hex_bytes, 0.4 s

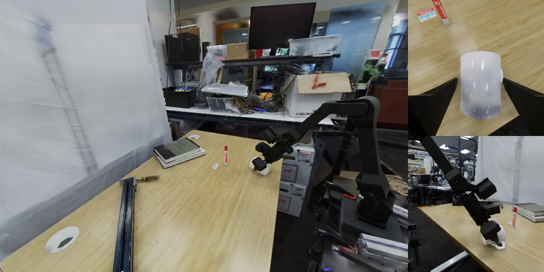R 285 507 729, -30 85 43, 81 -2 59, 86. Camera 545, -1 40 91, 100 4 0

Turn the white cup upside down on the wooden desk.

7EB7F97F4819B927F3005
